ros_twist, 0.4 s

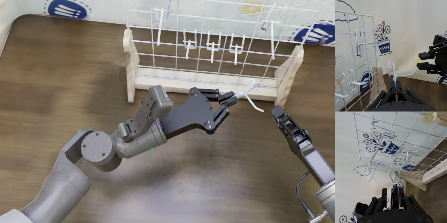R 449 -123 256, 81 58 1, 18 -24 -95, 21. L 487 -46 229, 44 -88 17, -90 -44 2, 4. Camera 131 36 905, 42 4 -90, 10 -100 0

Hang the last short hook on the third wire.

right_twist: {linear: {x: -0.036, y: 0.007, z: -0.023}, angular: {x: -0.15, y: -0.12, z: -0.04}}
right_gripper: {position: 0.021}
left_twist: {linear: {x: -0.002, y: -0.006, z: 0.002}, angular: {x: 0.00, y: -0.01, z: -0.01}}
left_gripper: {position: 0.000}
